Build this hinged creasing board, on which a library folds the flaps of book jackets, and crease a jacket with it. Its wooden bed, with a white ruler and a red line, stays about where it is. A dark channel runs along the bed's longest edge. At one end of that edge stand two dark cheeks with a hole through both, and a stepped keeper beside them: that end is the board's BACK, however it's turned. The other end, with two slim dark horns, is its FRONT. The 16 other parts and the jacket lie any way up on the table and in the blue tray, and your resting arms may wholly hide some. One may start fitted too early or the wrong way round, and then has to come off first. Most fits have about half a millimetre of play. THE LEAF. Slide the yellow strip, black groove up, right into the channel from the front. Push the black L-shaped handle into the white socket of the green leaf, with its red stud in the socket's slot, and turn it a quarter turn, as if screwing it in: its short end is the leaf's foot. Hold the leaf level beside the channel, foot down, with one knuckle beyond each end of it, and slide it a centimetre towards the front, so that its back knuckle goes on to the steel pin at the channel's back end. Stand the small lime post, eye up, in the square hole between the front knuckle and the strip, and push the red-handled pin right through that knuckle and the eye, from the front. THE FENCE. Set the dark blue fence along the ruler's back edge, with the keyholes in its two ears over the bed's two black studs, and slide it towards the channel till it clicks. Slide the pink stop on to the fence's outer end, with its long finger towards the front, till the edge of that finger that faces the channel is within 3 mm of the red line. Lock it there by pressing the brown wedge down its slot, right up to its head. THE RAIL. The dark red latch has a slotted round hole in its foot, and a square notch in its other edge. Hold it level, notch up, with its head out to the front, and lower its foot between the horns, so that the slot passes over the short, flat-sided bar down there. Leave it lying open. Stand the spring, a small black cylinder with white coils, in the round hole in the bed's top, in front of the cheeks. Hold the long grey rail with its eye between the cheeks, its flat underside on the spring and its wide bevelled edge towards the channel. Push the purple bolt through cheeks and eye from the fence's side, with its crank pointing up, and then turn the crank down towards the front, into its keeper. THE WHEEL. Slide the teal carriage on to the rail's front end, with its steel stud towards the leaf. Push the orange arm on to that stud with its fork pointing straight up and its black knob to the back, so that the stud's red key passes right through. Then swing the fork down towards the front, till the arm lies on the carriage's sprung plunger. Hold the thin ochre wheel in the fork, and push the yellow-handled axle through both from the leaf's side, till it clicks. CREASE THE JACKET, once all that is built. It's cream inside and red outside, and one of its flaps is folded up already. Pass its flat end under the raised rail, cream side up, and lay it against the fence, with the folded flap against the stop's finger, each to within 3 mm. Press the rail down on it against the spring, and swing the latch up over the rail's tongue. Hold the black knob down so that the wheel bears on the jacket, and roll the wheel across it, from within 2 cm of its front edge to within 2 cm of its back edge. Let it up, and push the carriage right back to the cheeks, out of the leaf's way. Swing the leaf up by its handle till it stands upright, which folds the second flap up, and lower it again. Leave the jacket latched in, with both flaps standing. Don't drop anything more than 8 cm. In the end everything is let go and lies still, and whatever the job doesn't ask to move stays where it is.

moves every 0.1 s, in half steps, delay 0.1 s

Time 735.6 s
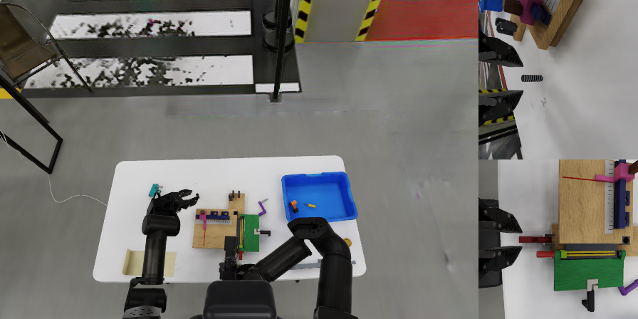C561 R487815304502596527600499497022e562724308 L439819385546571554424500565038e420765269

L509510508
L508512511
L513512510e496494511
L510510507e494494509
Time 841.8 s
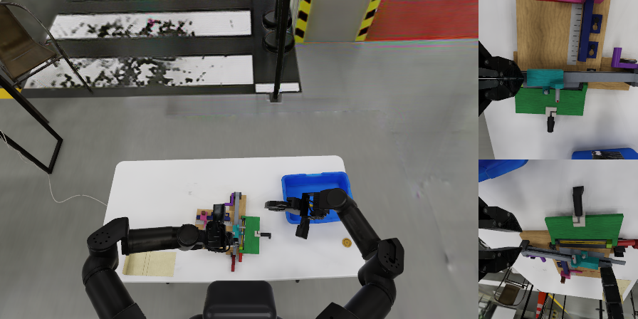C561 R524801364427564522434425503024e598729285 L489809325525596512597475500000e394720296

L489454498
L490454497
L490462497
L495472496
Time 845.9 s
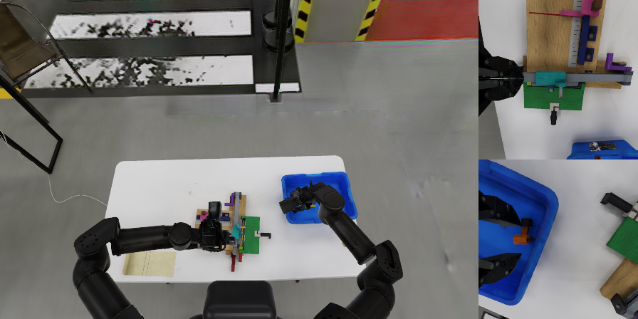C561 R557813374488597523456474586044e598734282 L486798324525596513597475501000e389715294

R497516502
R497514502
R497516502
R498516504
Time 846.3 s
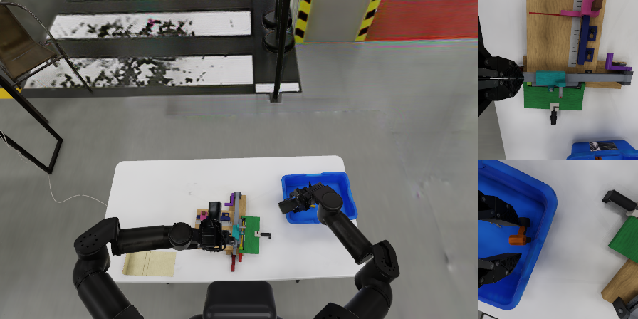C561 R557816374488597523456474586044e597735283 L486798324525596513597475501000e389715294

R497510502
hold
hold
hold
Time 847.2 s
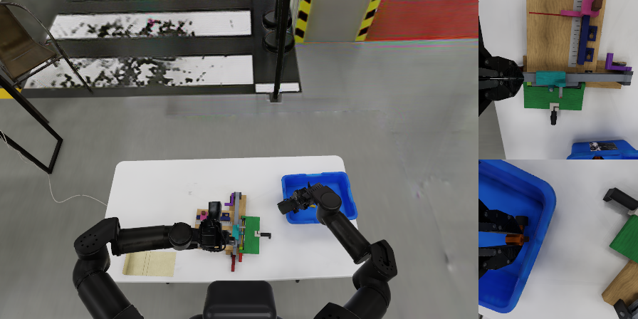C561 R557818375488597522456474586017e596735284 L486798324525596513597475501000e389715294

R500500500500500500483
R500500500500500500483
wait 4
R500488500 L497494502508506497540
R500476500 L495488506514514492540
R506444495508498504490 L490480513526526485540
R510418490516498511490 L486474518537534482523
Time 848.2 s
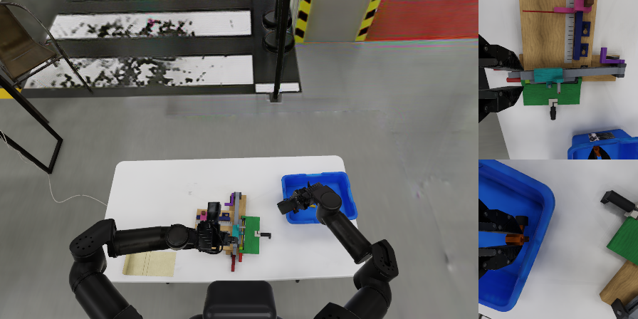C561 R556815374487597523456474586018e598734282 L486796326531593518595470490031e386714291

R507406472531494521490 L481472515538536481511
R496402455543490527490 L482472513538536481500
R480412437546488531490 L481472515538536481500
R459420436546488531490 L482472513538538481500
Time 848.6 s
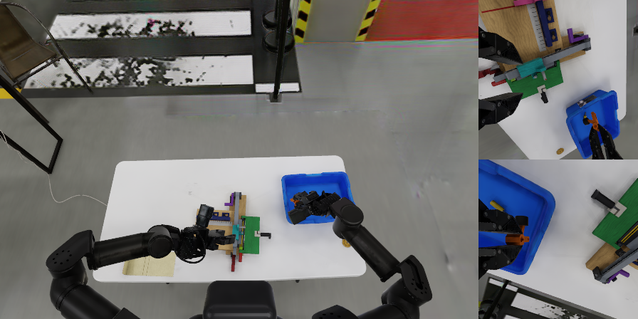C561 R555795369470584545459446573018e612725266 L484789330551579533583465456047e376710281

R442432431544486532490 L481474512538538481500
R432438431544486532490 L480476510538536481500
R424446430543488530490 L480476513537536479500
R420448430543488530490 L480478513537536479500
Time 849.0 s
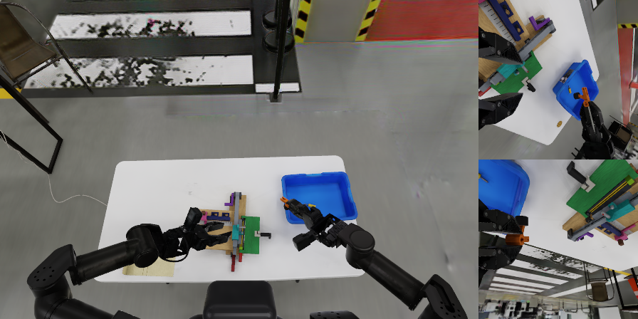C561 R543778358448553567471415544018e621712251 L482781333573559536560472425047e370709270

R411454429543486530490 L478480517538534481500
R408456432544488532490 L478482514537536479500
R395462434541488534490 L478482517537536479500
R384468437540488533490 L479482519540536480500
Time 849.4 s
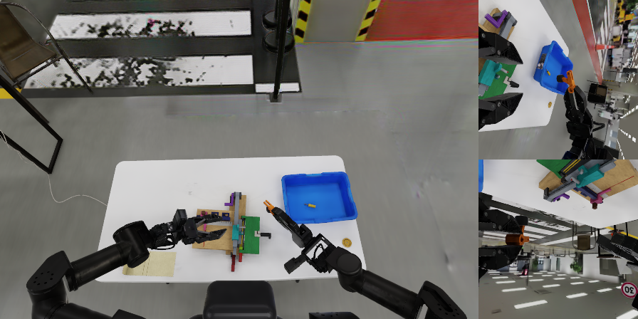C561 R525766346434514574489401509018e621715248 L479774336590536527532489406047e369711267

R378478445537490529490e450634487 L480482517540536480500e526548531
R377488450533490527490e432642486 L479482519538534481500e536556538
R411494469521494521490 L495488519531526484500
R438502482512498513490 L509496516523518490500
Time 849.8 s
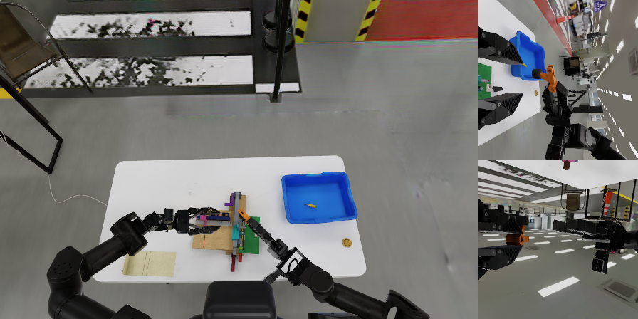C561 R501760335429481567509402482018e612737246 L476768339598516509507514401047e374720273

R471504492506500505490 L518502507511510494500
R489502496 L517506502
L510506497
L503504498
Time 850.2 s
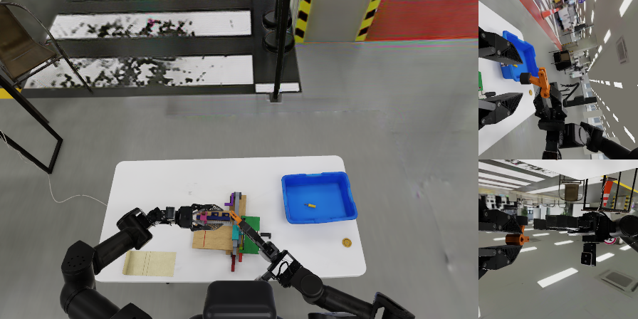C561 R496761334429476566513403478018e607745246 L479767340599512504501521402047e379724278

L499504498
L499504498
L499504498
L499504498
L499504498
L499504498
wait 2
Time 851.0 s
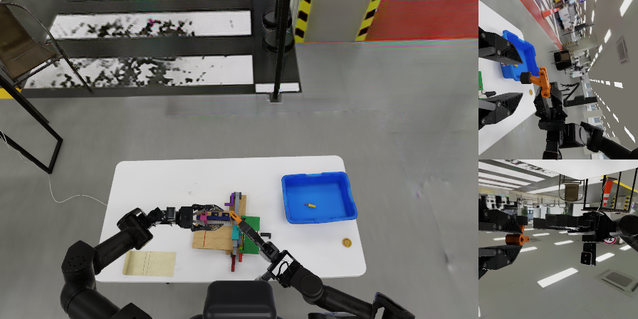C561 R496761334429476566513403478018e607745246 L480768340599512504501521402047e379724278

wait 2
L518502501
L531502504
L531500501
L522500503
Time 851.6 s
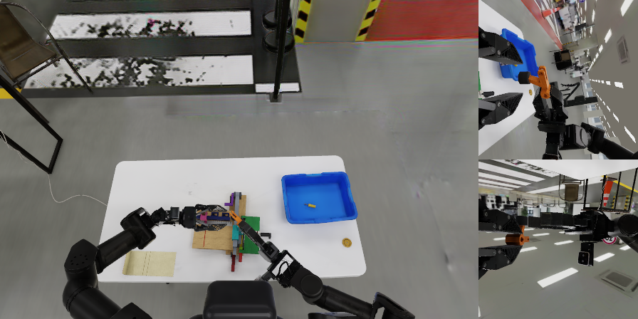C561 R496761334429476566513403478018e607745246 L483769340599512504501521402047e380725280

L520500503
L518500501
L516498501
L516500501
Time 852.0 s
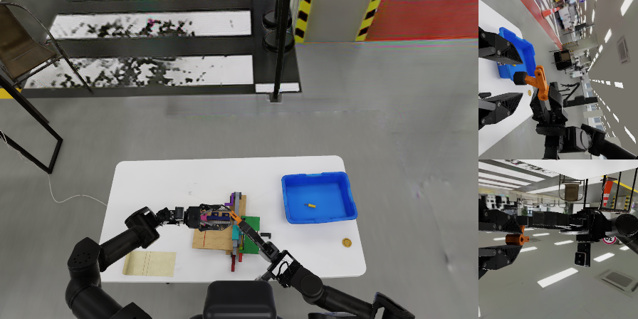C561 R496761334429476566513403478018e607745246 L487769341599512504501521402047e382726281

L516500501
L516500501
L510500500
hold
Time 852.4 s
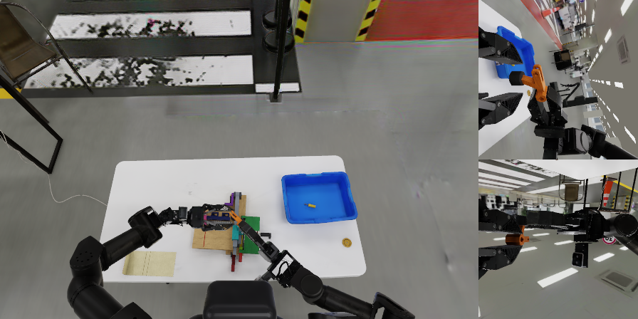C561 R496761334429476566513403478018e607745246 L490769341599512504501521402047e383726282

hold
hold
L500498500498502501460
L500498500500502500460
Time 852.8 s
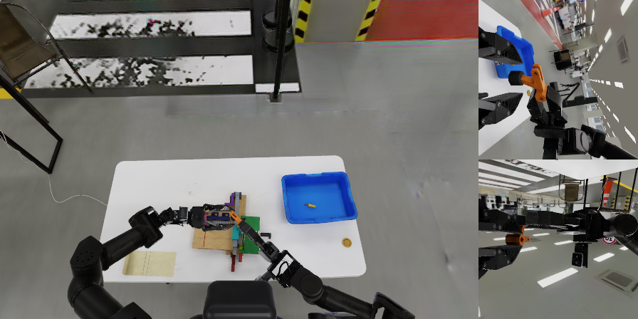C561 R496761334429476566513403478018e607745246 L490769341599512503501521402043e383726282

L500498503500500500462
L500500500500500500477
L499500498500500500477
L499500498500500500477
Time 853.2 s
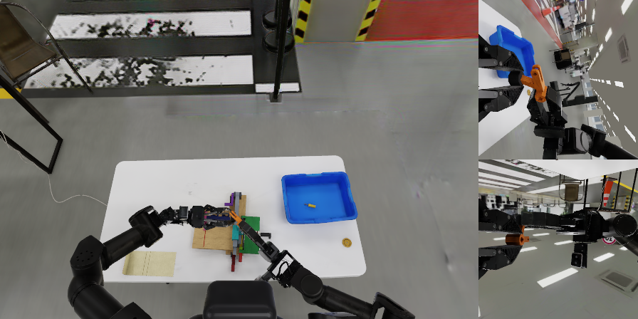C561 R496761334429476566513403478018e607745246 L490769341599512503500521402023e383726282

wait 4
R501502502500500500514
R501502502500500500510
R501502502500500500509
hold
hold
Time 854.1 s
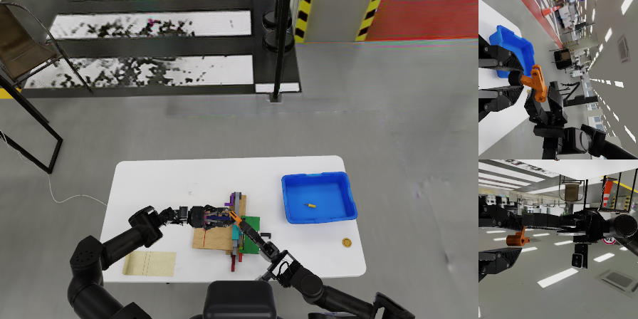C561 R496761334429476566513403479027e607744246 L490769341599512503500521402023e383726282

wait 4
R505500494
R512502486
R521508479
R528512474
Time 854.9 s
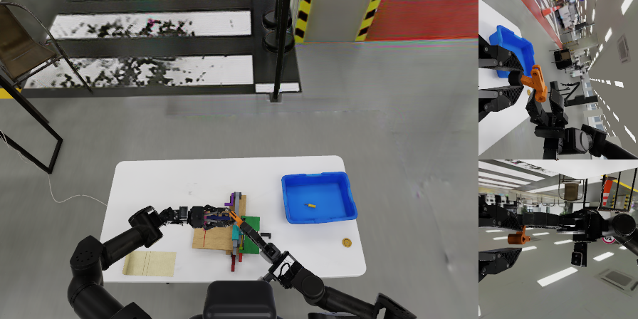C561 R497761332429475566514403478027e608743245 L490769341599512503500521402023e383726282

R533514470
R533516467
R521512479
R507508492
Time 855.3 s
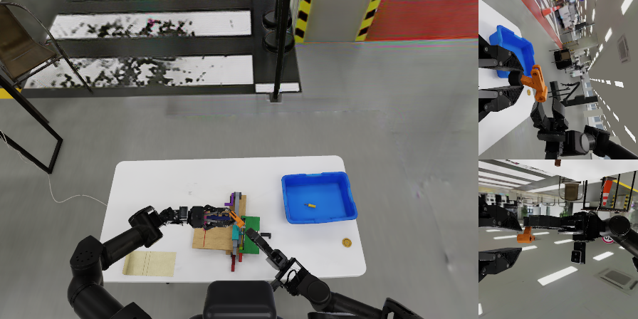C561 R503763327429475566513403478027e611739243 L490769341599512503500521402023e383726282

hold
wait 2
R509522506492506493500 L509510506509504506490
R518544514485512486500 L519520508519508508490
R534582525470522477500 L533532517535516516490
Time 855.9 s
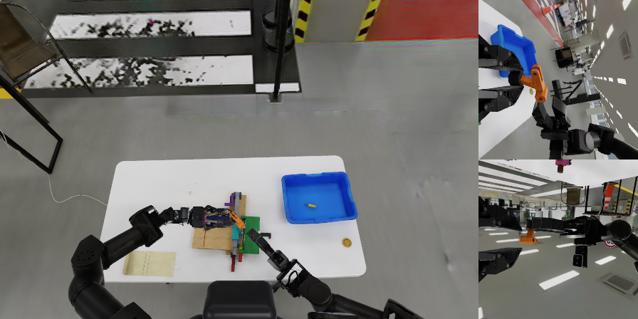C561 R505766328430480569509402481027e612738242 L491771340599515501497525403024e385727284

R545612533460528470500 L544544525547524522490
R548622534457530467500 L546542531554526522490
R547620535459532469500 L543542530554526522490
R545616533459532469500 L537542529551528521490
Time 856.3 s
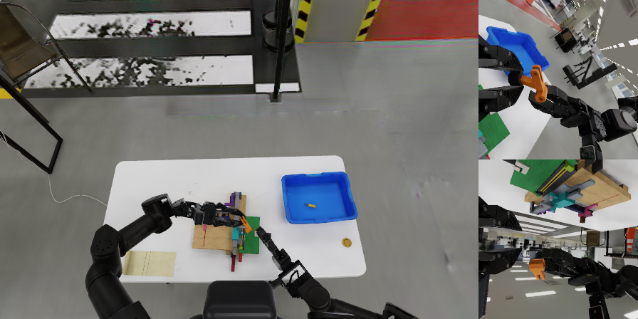C561 R515789335446516583486402510027e611740241 L499782343595531491475553419024e396729293

R546616538459532469500 L539540528551530521490
R534584532472524476500 L533540530550530523490
R521558524481516485500e466536508 L530538530550530523490
R510530513490508493500 L525534533549530521490e571486534
